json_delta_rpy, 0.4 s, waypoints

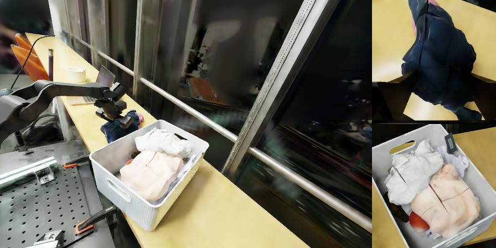R 497 317 72, 38 27 -89, 55 -84 -2, 85. Camera 292 -401 545, 61 63 -48, 78 -58 22

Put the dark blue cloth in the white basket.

{"arm": {"position": {"x": 2.3, "y": 2.2, "z": -38.3}, "rotation": {"roll": -0.5, "pitch": 0.4, "yaw": 0.0}, "grip": 0.96}}
